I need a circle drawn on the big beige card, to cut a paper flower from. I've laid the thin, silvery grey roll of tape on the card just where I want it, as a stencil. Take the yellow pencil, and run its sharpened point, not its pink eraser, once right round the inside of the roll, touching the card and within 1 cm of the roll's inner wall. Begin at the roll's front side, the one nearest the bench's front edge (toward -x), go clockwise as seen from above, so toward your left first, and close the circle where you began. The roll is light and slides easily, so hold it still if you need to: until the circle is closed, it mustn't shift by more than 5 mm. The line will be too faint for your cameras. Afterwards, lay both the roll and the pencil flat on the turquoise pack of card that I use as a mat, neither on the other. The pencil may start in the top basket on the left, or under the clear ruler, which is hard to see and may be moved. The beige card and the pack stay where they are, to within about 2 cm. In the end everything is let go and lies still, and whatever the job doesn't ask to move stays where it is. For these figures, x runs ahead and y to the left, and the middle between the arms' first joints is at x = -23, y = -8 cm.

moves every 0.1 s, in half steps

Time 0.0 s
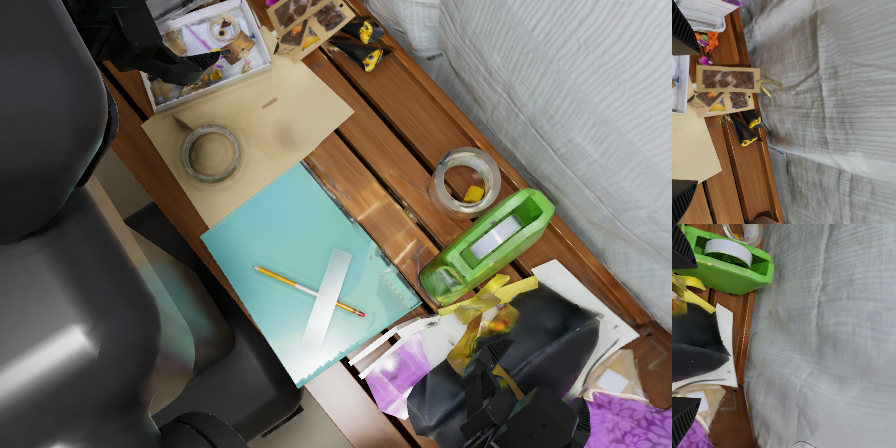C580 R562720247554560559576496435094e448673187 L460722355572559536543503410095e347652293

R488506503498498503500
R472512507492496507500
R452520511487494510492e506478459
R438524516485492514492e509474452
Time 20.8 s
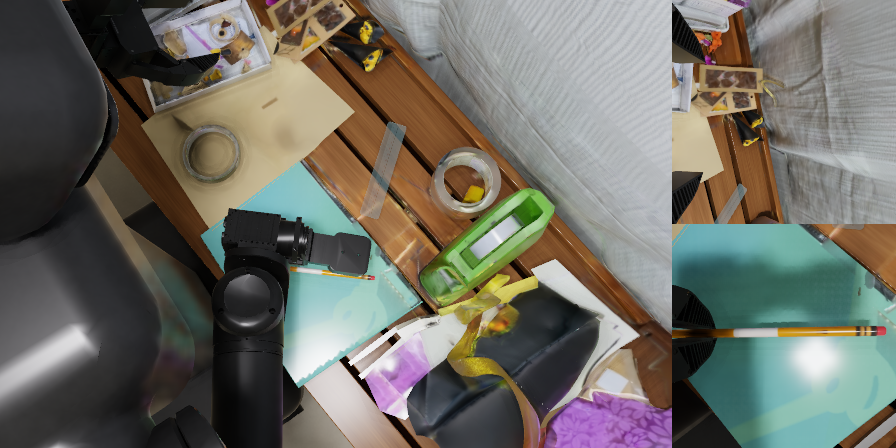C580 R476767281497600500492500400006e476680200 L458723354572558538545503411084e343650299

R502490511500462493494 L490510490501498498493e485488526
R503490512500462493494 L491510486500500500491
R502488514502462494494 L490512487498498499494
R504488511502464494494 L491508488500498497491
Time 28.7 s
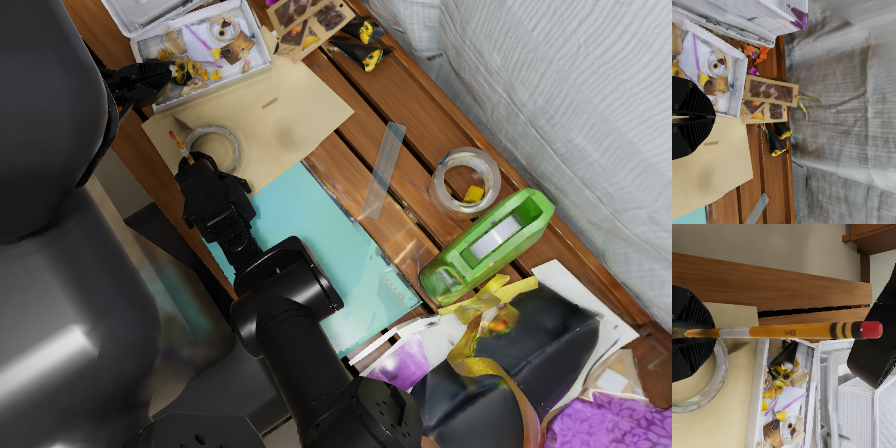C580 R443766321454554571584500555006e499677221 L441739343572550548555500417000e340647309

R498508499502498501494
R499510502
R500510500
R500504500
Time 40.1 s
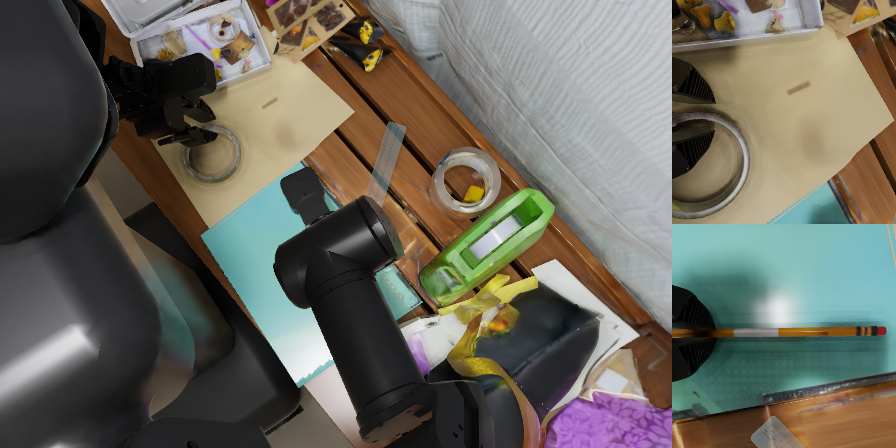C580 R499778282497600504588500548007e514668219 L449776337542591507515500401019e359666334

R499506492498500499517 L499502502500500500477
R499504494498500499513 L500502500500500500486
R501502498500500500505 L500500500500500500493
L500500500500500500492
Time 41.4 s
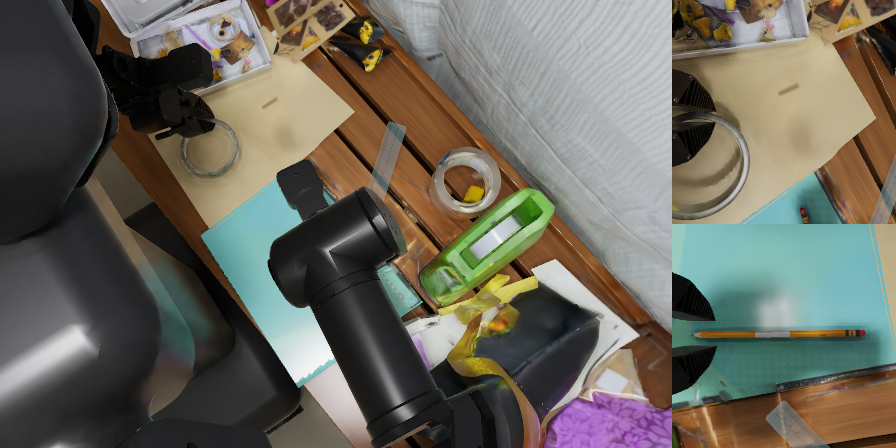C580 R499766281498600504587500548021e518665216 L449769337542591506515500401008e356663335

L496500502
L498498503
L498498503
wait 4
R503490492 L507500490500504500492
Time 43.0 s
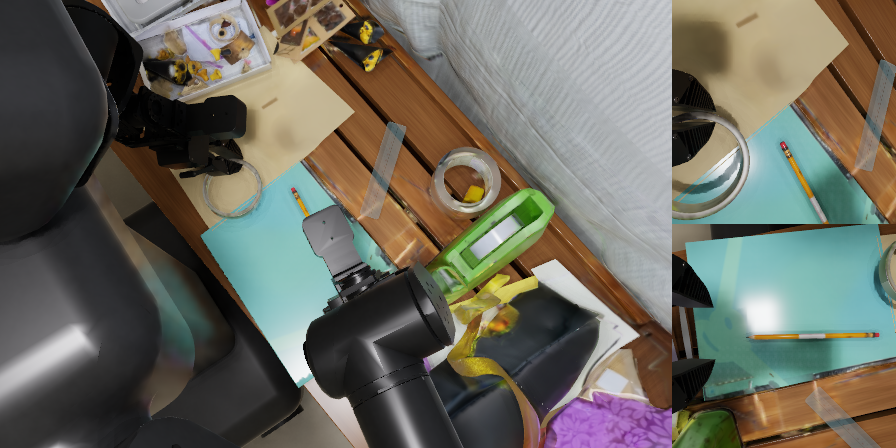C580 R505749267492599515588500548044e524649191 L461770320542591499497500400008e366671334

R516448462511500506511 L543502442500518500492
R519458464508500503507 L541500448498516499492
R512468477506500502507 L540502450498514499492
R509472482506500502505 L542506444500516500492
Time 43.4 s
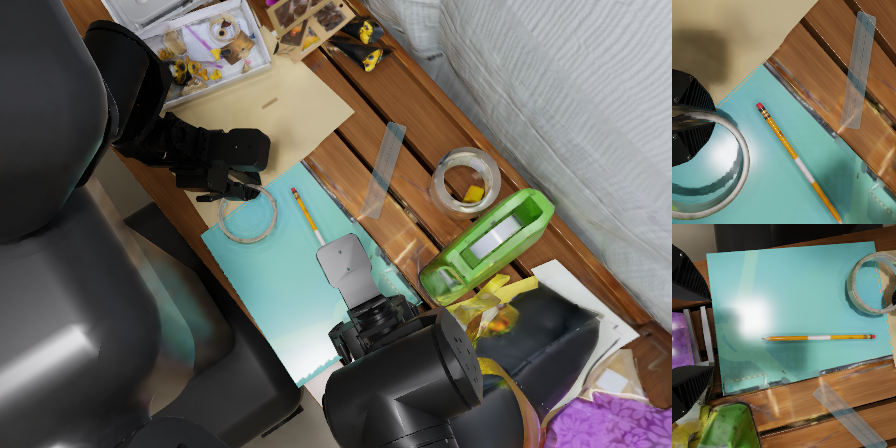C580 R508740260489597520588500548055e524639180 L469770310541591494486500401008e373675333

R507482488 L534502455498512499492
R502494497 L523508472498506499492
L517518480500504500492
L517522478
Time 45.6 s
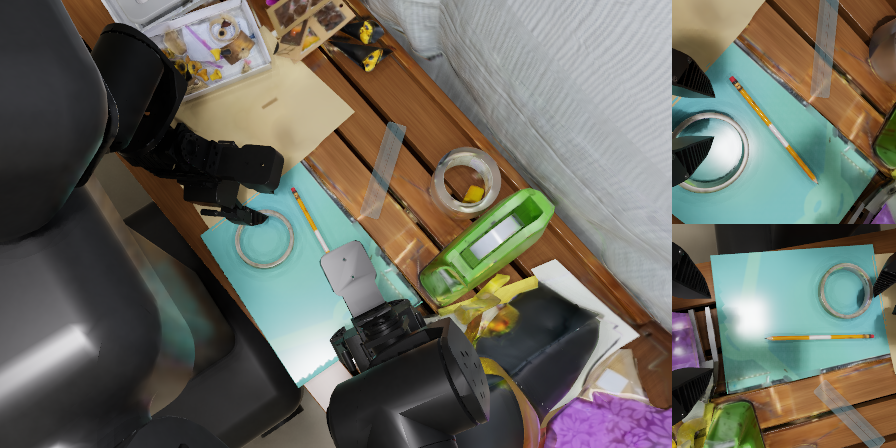C580 R508739259489597521588500548057e524637178 L472760304541591491480500402036e376676333

L482446524500498500511e471486506
L485456516
L484466515501500498515
L486472512500500500514
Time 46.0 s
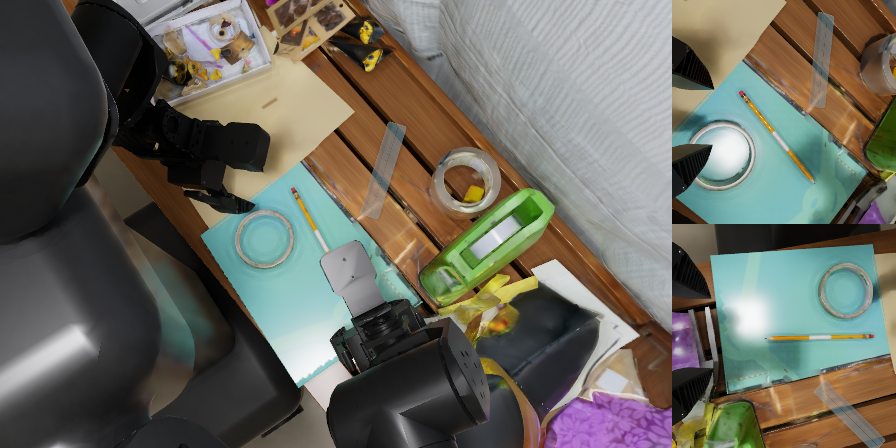C580 R508739259489597521588500548057e524637178 L469752307542590491480500402050e371674334

L489478512502500501511
L492482511
L491486508
L491488508
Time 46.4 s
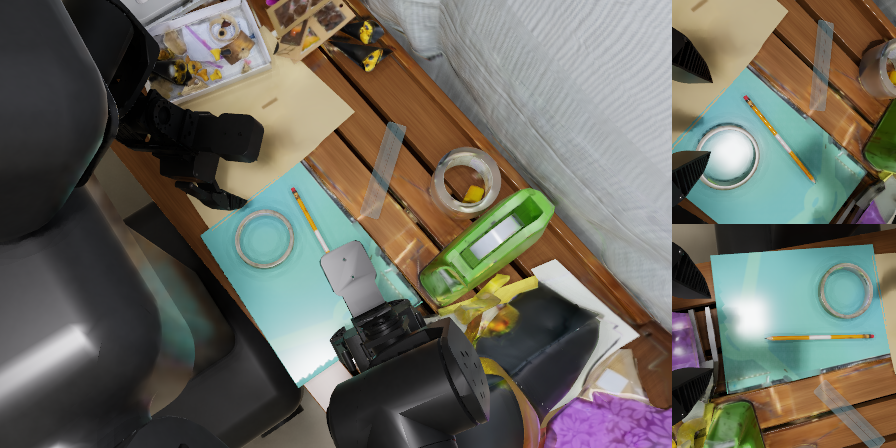C580 R508739259489597521588500548057e524637178 L468748308542591492480500402057e370673335

L492488507
L492488507
L492488507
L495492506
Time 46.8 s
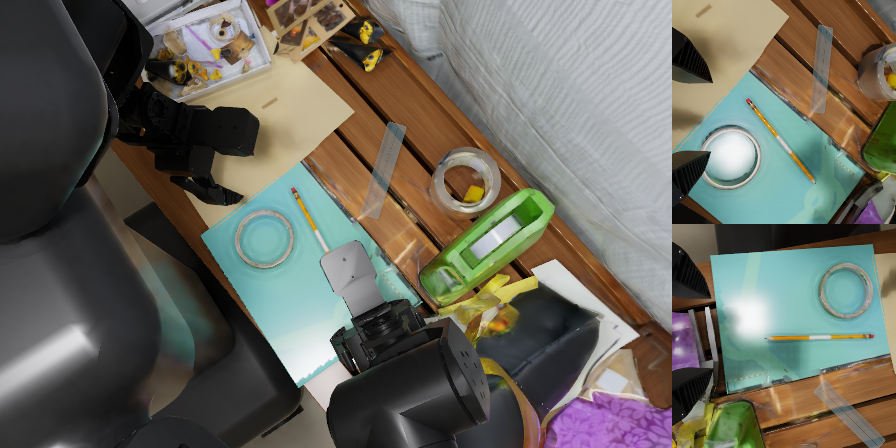C580 R508739259489597521588500548057e524637178 L467746309542591492480500402057e369672335

L498498503
hold
hold
hold
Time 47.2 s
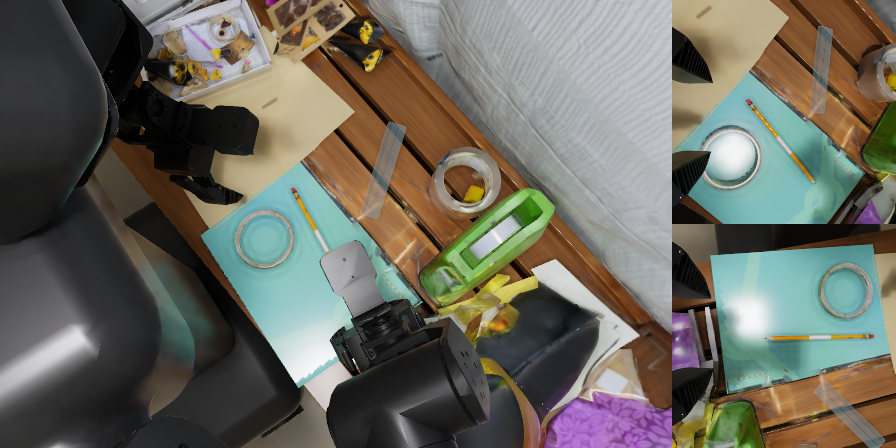C580 R508739259489597521588500548057e524637178 L467745310542591492480500402057e369672335

hold
hold
hold
hold
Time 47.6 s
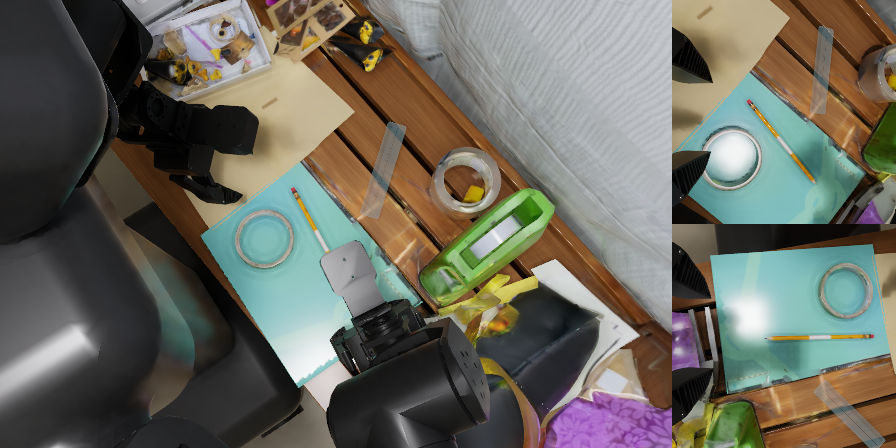C580 R508739259489597521588500548057e524637178 L466746310541591492480500402057e369672335

hold
hold
hold
hold
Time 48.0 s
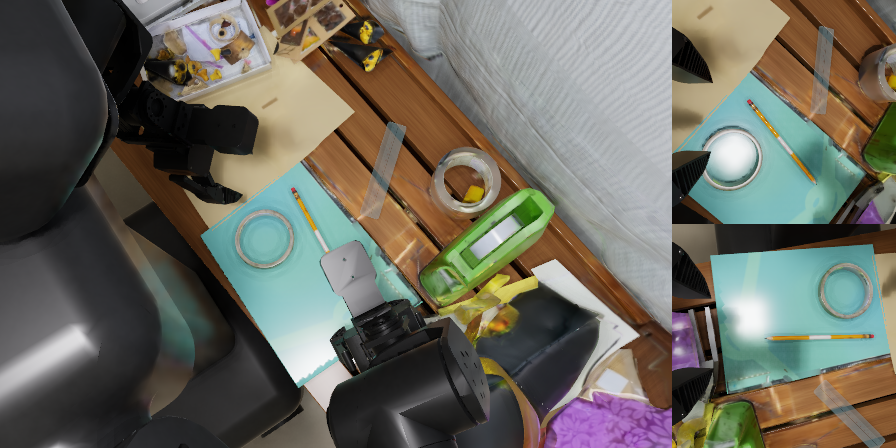C580 R508739259489597521588500548057e524637178 L466746310541591492480500402057e369672335

done
